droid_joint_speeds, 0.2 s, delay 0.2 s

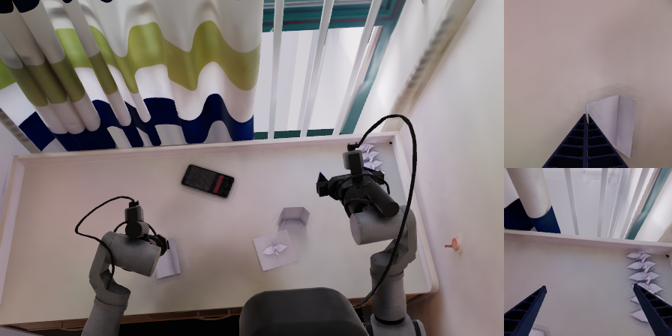R joints -27 -12 -8 -115 -14 81 -91, 535 -227 192, 80 11 -59, 13 -99 1, 103. L joints -18 36 -5 -112 28 96 60, 401 300 66, 37 5 -93, 15 -99 1, 1. Camera 41 34 1228, 45 -2 -89, -7 -100 -1

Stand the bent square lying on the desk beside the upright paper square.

[0.00, 0.00, 0.00, 0.00, 0.00, 0.00, 0.00, 0.00, 0.31, 0.02, -0.11, -0.33, -0.43, -0.54, 0.11, 1.00]
